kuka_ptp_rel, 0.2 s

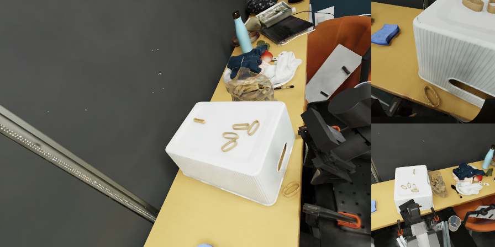R joints 8 71 19 17 -17 -11, 293 83 76, 74 40 -55, 47 -88 0, 48. Camera 218 352 582, 69 -43 -58, -72 -51 -48

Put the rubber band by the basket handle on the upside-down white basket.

PTP_REL {A1 -0.17, A2 2.17, A3 -0.18, A4 2.16, A5 -0.47, A6 -0.30}
GRIP(48.1)
